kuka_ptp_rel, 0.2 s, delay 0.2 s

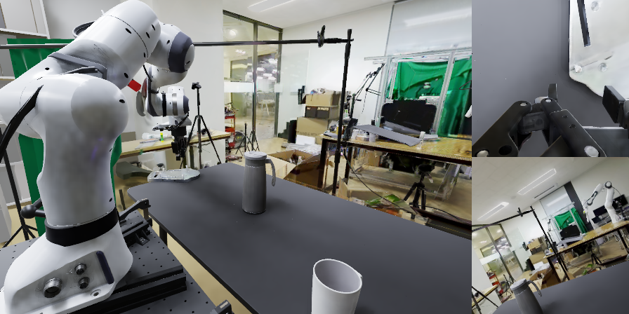R joints 26 48 29 -87 -26 129 111, 468 537 143, -1 1 -100, 75 66 1, 49. Camera -21 -492 456, 62 74 -27, 77 -64 0

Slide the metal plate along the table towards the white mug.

PTP_REL {A1 -0.24, A2 0.12, A3 0.30, A4 0.00, A5 -0.31, A6 -0.04, A7 0.13}
GRIP(49.9)
